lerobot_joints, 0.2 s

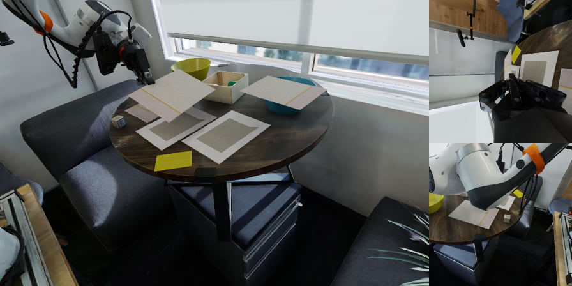R joints 35 30 -10 -98 -46 78 41, 527 31 142, -19 -92 -35, -5 36 -93, 2. Camera 232 -584 382, 51 62 -60, 71 -69 -11
{"j1.pos": 35.5, "j2.pos": 29.5, "j3.pos": -10.0, "j4.pos": -98.5, "j5.pos": -46.3, "j6.pos": 78.2, "j7.pos": 40.9, "grip.pos": 3}

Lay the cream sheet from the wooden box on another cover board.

{"j1.pos": 33.2, "j2.pos": 37.7, "j3.pos": -10.2, "j4.pos": -88.1, "j5.pos": -38.5, "j6.pos": 73.8, "j7.pos": 42.1, "grip.pos": 1}
